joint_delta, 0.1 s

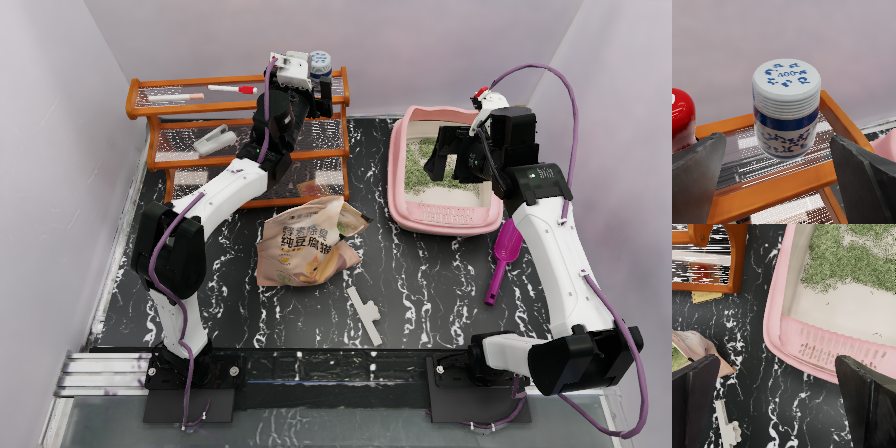R joints 8 72 77 -42 -10 10, 341 -221 300, 77 27 -58, 18 -96 -21, 87. L joints -28 107 86 27 -12 1, 530 59 342, 96 -27 12, -27 -96 1, 78. Camera -181 8 963, 50 0 -86, 0 -100 0

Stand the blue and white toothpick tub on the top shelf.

L471402418478456504501
